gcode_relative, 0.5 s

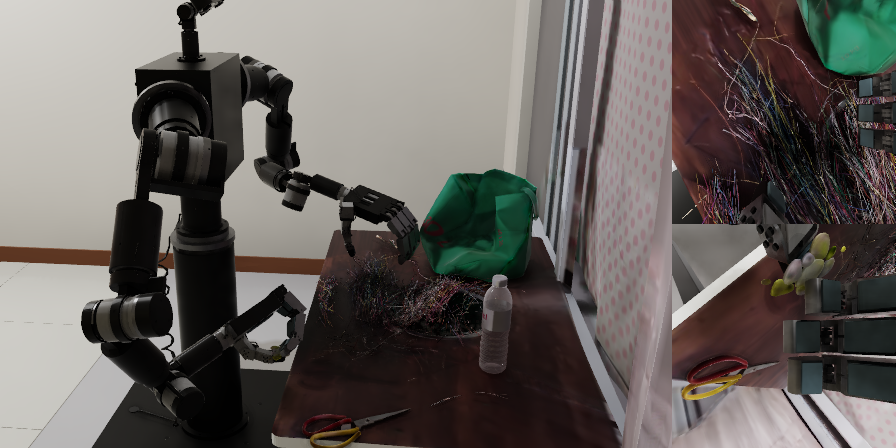R 216 -313 64, 60 -20 -78, -80 -13 -58, 0, tips -112 -75 122, -87 -81 99, -55 -88 106, -34 -107 99. L 357 215 106, -13 15 -98, 97 22 -9, 114, tips -110 42 144, -160 174 128, -136 196 128, -107 213 121. Camera 463 -1776 913, -9 93 -34, 99 10 0

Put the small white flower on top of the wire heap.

T1 G91 G1 X24.4 Y26.8 Z0.4 A-0.6 B1.9 C-0.2 S0.0
T2 G91 G1 X0.0 Y0.0 Z0.0 A0.0 B0.0 C0.0 S113.8
